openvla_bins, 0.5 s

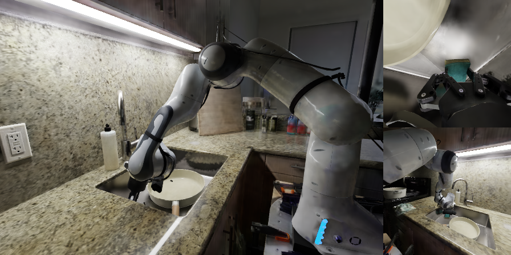R -260 354 774, -30 94 14, 6 17 -98, 62. Camera 384, -1 -97 -23

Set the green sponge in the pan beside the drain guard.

131 118 127 131 130 129 62
